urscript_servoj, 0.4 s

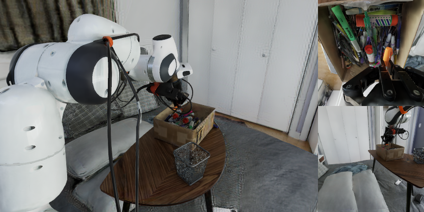R joints 16 12 -7 -104 -3 136 13, 696 109 133, 32 0 -95, 0 100 0, 13. Camera -56 -337 581, 72 53 -46, 58 -81 -3
servoj([0.2796, 0.2046, -0.1208, -1.8081, -0.0475, 2.3667, 0.2190])
rq_move(218)

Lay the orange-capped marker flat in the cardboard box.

servoj([0.2844, 0.2090, -0.1271, -1.8014, -0.0433, 2.3667, 0.2185])
rq_move(255)
